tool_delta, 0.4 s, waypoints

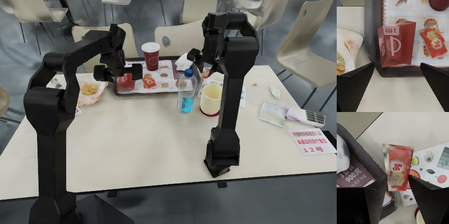R 178 488 632, 6 99 11, 81 2 -58, 36. L -196 473 554, -2 94 35, 100 0 6, 85. Camera 547, 0 78 63, 100 0 0

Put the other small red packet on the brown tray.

R460455492506503447494 L500500500500500500501
